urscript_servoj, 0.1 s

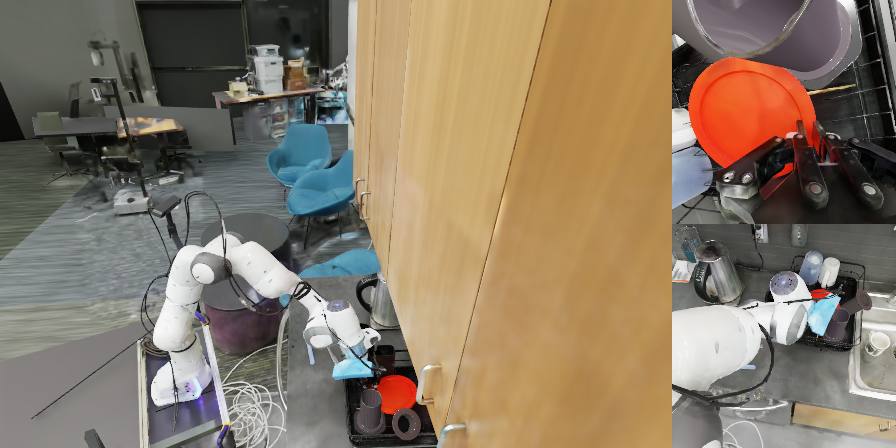R joints -20 22 -18 -116 -5 160 -80, 541 -440 79, 22 -35 -91, -70 59 -40, 14. Camera 81 -1112 1205, 37 77 -51, 90 -43 0
servoj([-0.3537, 0.3793, -0.3219, -2.0210, -0.0860, 2.7943, -1.4000])
rq_move(213)

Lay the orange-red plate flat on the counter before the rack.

servoj([-0.3349, 0.2538, -0.3390, -1.9957, -0.1196, 2.6622, -1.3993])
rq_move(255)
